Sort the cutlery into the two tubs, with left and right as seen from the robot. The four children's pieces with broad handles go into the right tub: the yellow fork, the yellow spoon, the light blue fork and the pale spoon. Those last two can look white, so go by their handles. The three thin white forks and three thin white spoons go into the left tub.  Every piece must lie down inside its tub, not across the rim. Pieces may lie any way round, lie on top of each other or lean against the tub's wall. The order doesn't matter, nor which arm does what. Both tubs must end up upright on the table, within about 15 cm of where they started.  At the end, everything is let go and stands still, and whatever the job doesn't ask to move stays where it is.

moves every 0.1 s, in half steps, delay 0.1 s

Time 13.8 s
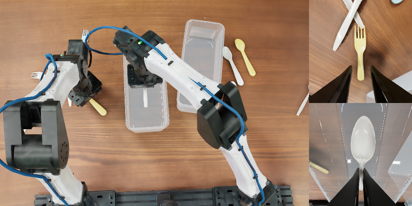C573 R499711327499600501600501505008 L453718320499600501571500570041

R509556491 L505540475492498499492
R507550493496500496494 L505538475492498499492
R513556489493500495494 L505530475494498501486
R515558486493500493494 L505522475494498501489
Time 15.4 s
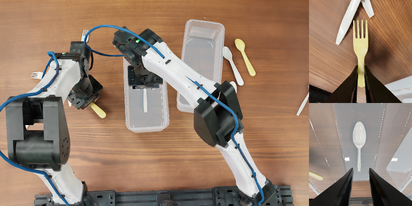C573 R500706326502600497600498505034 L453717315499600491571507570013

R512378521518498514500 L499372530518500500490
R533412523515496510500 L503374528518502498490
R567440529509494505500 L525378526518508496490
R599452540506492501500 L543380528520514496490
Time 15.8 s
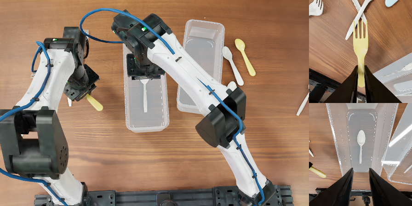C573 R500691328497600502600503506034 L453701317499600492571506570013

R625466541502490498500 L573396528521522494490
R631478538500486496500 L593410528523526490490
R629484537500484496500 L605434523521530490490
R626484535500482498500 L609450521519530488490
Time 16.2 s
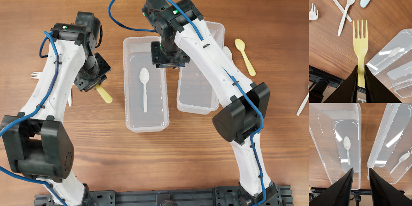C573 R518688335498600501600502506034 L465690321501600498580500561013

R627482537502480498500 L609462519519530488490
R627480537504480500500 L609472521517530488490
R624480533504480500500 L609480525517530490490
R626480531504480500500 L611484526515530490490
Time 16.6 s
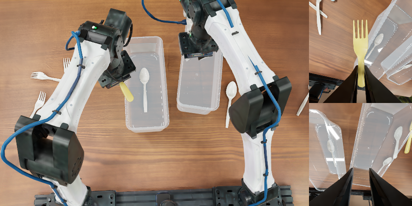C573 R538688343499600499599501511034 L483686322507600505589492545013

R624482531504480500500 L609486525515530492490
R624484535506480499500 L609484525517532492490
R623500539504480500505 L611484524517532492490
R623524541502480498505 L611484524517534492490
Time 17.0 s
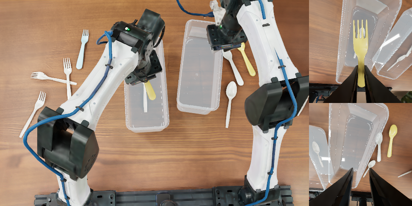C573 R558686349499600501599501516035 L501686325511599509595487529013

R623570537496480498500 L611484526519534492490
R623598537494480499500 L609484527519534494490
R614614532494480499500 L609482525519534494490
R605628519490480497500 L609482525522536496490
